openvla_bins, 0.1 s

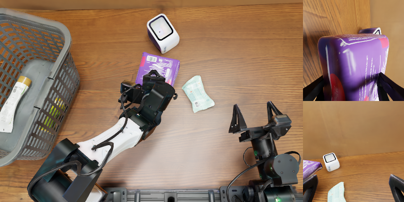R 287 17 722, -14 -94 31, 98 -9 17, 101. L 5 -65 851, 3 -60 80, 11 -79 -60, 65. Camera 907, -3 -34 -94

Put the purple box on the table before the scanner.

128 128 128 128 128 128 254 130 129 134 130 128 128 147
